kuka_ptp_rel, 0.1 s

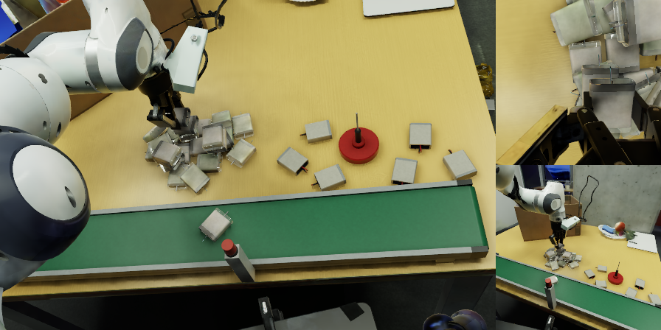R joints 22 63 -27 -69 30 126 -88, 751 63 85, 1 1 -100, -98 19 -1, 40. Camera 109 -225 871, 53 16 -84, -6 -97 -22

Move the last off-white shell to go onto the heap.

PTP_REL {A1 0.02, A2 -0.04, A3 -0.02, A4 -0.02, A5 0.02, A6 0.06, A7 0.01}
GRIP(0.6)
